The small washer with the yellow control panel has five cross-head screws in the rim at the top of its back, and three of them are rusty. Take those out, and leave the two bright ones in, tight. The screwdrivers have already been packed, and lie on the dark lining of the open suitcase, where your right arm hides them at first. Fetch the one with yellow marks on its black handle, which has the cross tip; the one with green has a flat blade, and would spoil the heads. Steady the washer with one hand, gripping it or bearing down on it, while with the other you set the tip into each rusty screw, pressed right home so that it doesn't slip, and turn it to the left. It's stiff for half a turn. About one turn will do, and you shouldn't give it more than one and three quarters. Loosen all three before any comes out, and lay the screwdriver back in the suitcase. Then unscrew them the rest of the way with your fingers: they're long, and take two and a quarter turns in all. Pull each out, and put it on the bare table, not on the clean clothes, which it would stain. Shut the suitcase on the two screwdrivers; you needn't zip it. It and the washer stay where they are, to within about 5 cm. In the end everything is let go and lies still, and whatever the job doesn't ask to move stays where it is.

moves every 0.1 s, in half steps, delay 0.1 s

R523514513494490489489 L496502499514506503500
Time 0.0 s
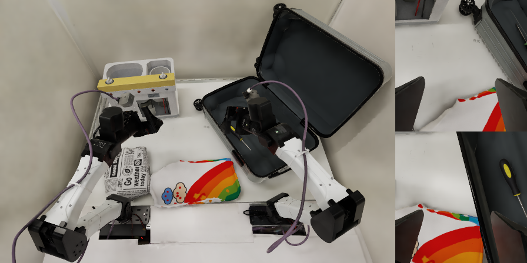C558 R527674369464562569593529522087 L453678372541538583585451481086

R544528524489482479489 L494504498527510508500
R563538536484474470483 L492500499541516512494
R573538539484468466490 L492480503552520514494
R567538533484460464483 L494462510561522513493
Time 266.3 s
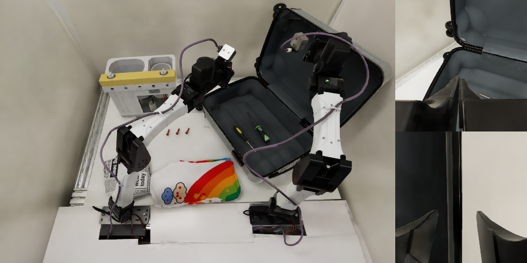C558 R613618413540503592502400503050 L533654416571508571571495430000

R499506502 L527502496500506504500
R499506502 L527500496500506504500
R499506502 L529500498501506503500
R499506502 L525500497501506503500
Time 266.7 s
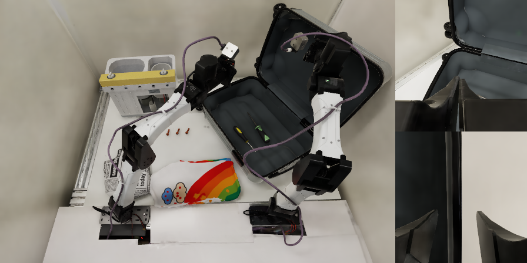C558 R613618413540503592501400503050 L536653417571508570571495429000

R499506502 L518504492500506504500
R499504502 L515504489500506504500
R499504502 L513502488501506503500
R499504502 L515498489501506503500
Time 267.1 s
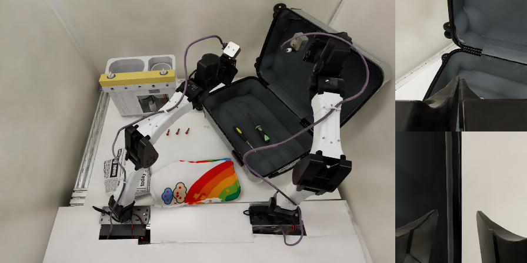C558 R613619413540503592501400503050 L536654418571509570571495429000

R499504502 L513498488501506503500
L513498490502506501500
L510502491
L506504496
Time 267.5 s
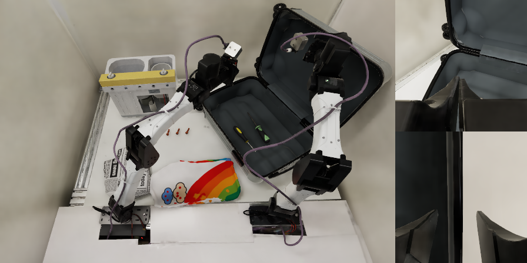C558 R613619413540503592501400503050 L538653417572509569569496428000

L503504499
hold
hold
hold
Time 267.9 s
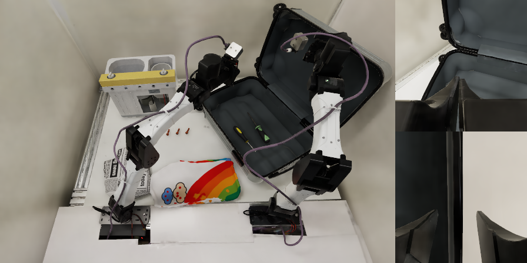C558 R613619413540503592501400503050 L538653416573509568569496427000

hold
hold
hold
hold
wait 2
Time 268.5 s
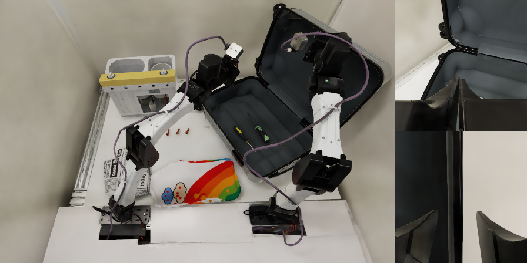C558 R613619413540503592501400503050 L538655416573510568568496427000

L497494501
L497494501
L498496499
L501496498
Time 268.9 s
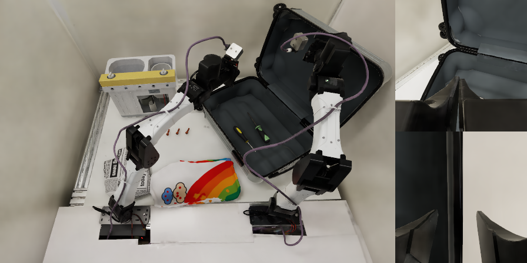C558 R613619413540503592501400503050 L538655416573509568568496427000

L499494497
L498492499
L498492499
R500502500497500501494 L498492499
R500502500497500501494 L498492499
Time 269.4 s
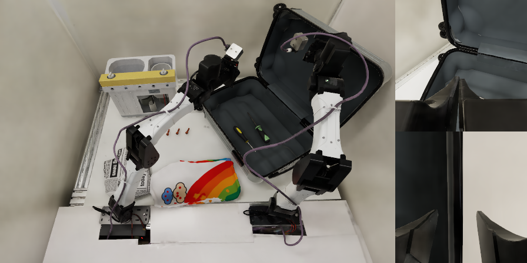C558 R613619413540503592501400503048 L538655416573509568568496427000

R500502500497500501488 L498492499
R499498497500500500488 L498494499
R499492497502500501488 L498494499
R500490496503500499488 L498494499
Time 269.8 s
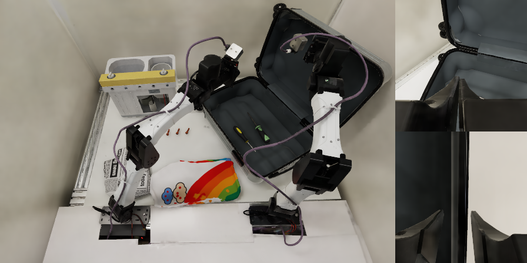C558 R613620413540505592502400505032 L538655416573509568568496427000

R500490496503500499488 L499494497
R500490496503500499488 L499494497
R497490497503500499488 L498494499
R499490497503500499489 L498494499
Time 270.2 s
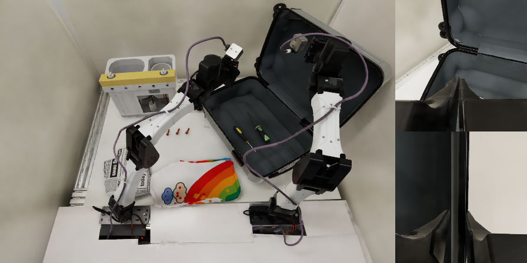C558 R613620413540505592502400505016 L538655416573509568568496427000

R499494497502500501491 L498494499
R501498496500500500493 L501494498
R499500497500500500495 L498494499
R499500497500500500495 L499494497
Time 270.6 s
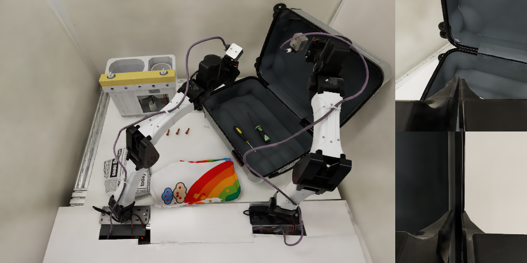C558 R613619413540504592501400504010 L538655416573509568568496427000

R472498485506496491504 L498494499
R446496468509492482500 L498494499
R429496457513490477500 L498494499
R418498452511490472500 L498494499
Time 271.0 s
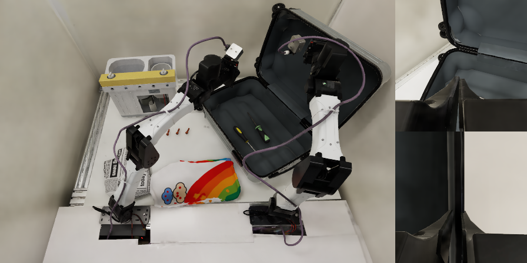C558 R607619410537498593496400499011 L538655416573509568568496427000

R421502454512490470500 L501496498
R430504459512492470500 L500494500
R428510459511494472500 L500494500
R428514459510496476500 L498496499
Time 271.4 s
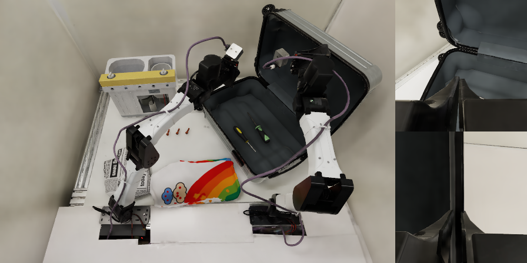C558 R595619403529488595484401493010 L538655416573509568568496427000

R429516461508498480500
R430520459506500485500
R430524459504502489500
R434526461504502491500
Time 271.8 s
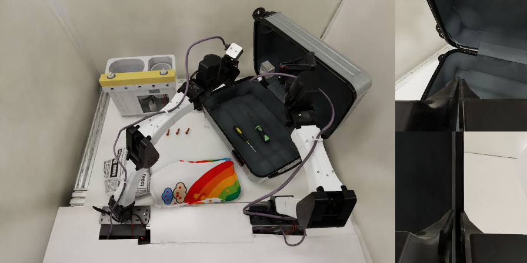C558 R583622396526483595477403489008 L538654416573509568568496427000

R432532460503502493504
R434536461502504494500
R435536464
R434542461
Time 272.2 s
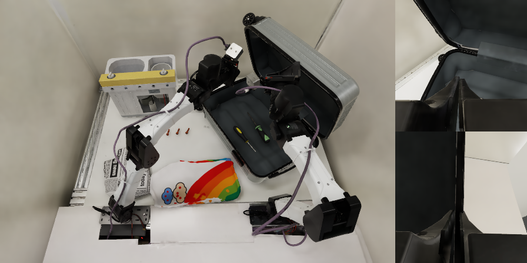C558 R572627390526483595472404490008 L538654416573509568568496427000

R435544464
R439544465505500504500
R458532475504500506500
R468530479504500506504
